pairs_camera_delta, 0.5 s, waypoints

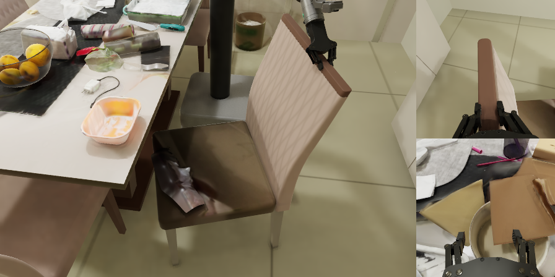R -362 -975 1750, -79 44 43, -1 -71 71, 72. L 354 -220 943, 18 98 -13, -98 17 -11, 23. Camera 710, -1 -70 -72

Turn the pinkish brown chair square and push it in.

L: position x=-105 y=+70 z=-64 rotation rx=+0.2 ry=+8.0 rz=+10.6 grip=-23
